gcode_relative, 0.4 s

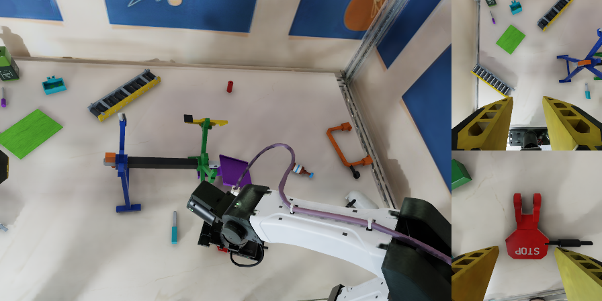R 174 -109 15, 7 -4 -100, -30 -95 1, 83. L 253 316 241, 47 0 -88, 0 -100 0, 42. Camera -1 -2 699, 53 -14 -84, -8 -99 12

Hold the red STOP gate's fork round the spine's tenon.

T1 G91 G1 X-0.2 Y-1.0 Z2.6 A-0.1 B0.2 C0.1 S47.8
T2 G91 G1 X0.0 Y0.0 Z0.0 A0.0 B0.0 C0.0 S41.7
